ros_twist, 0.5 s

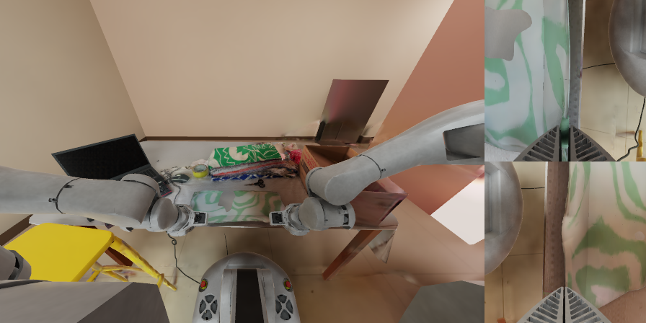R 244 -161 41, 50 0 -87, 87 2 50, 0. L 242 234 39, 50 1 -87, -87 -1 -50, 8. Base. Camera -113 27 593, 83 0 -55, 0 -100 1

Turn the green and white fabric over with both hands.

right_twist: {linear: {x: -0.002, y: 0.002, z: -0.003}, angular: {x: 0.00, y: -0.03, z: 0.00}}
right_gripper: {position: 0.000}
left_twist: {linear: {x: 0.005, y: -0.005, z: 0.002}, angular: {x: -0.01, y: -0.03, z: -0.01}}
left_gripper: {position: 0.005}
cmd_vel: {linear: {x: 0.000, y: 0.000}, angular: {z: 0.000}}
